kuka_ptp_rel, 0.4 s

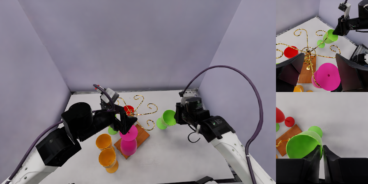R joints 17 66 71 -44 6 12, 308 -216 265, 77 13 -63, 10 -99 -8, 5. L joints -45 64 78 -23 5 -10, 240 33 407, 63 -76 -16, -74 -65 18, 78. Camera -51 6 831, 69 -3 -72, -5 -100 0

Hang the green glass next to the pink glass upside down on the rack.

R: PTP_REL {A1 -4.52, A2 -10.17, A3 -9.37, A4 25.14, A5 -5.51, A6 0.74}
R: GRIP(0.0)
L: PTP_REL {A1 9.64, A2 8.09, A3 4.88, A4 5.40, A5 9.42, A6 -23.78}
L: GRIP(78.8)
